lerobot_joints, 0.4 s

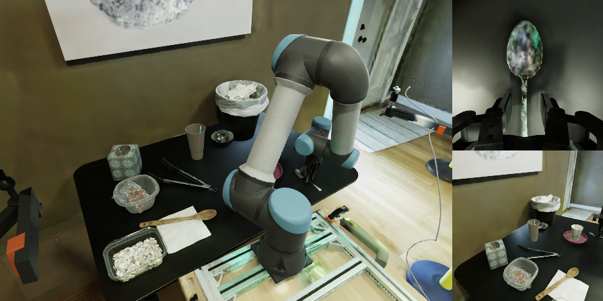R joints -249 -59 124 -155 -90 -76, 301 -403 25, 0 0 -100, 13 -99 0, 30. Camera -355 387 852, 72 -39 -58, -47 -88 1
{"j1.pos": -248.7, "j2.pos": -58.7, "j3.pos": 124.0, "j4.pos": -155.2, "j5.pos": -89.9, "j6.pos": -76.3, "grip.pos": 35}

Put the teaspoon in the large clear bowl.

{"j1.pos": -248.7, "j2.pos": -58.4, "j3.pos": 124.3, "j4.pos": -155.8, "j5.pos": -89.9, "j6.pos": -76.2, "grip.pos": 0}
